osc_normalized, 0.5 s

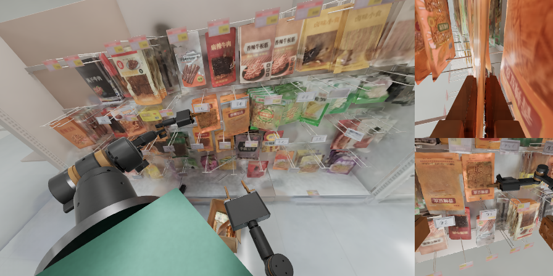R 378 270 799, 45 89 5, -89 45 -1, 72. L 587 741 908, 83 -55 9, 55 83 -1, 4. Base. Head 49 43. Camera 126 40 1356, 45 64 -62, 73 -66 -16

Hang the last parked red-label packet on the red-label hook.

[0.000, 0.000, 0.000, 0.000, 0.000, 0.000, -0.99, 0.085, 0.080, -0.009, 0.018, -0.013, 0.027, 0.43, 0.000, 0.000, 0.000, 0.000, 0.000]
